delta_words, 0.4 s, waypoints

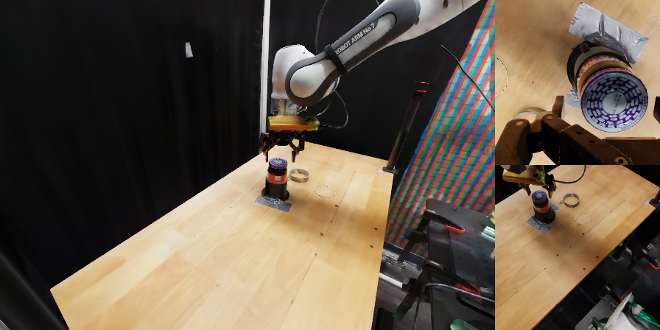R 116 323 621, 0 100 0, -100 0 -1, 88. Camera 460, 0 48 88, 100 -1 0

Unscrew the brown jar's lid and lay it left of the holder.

R left 6 down 6 close 40
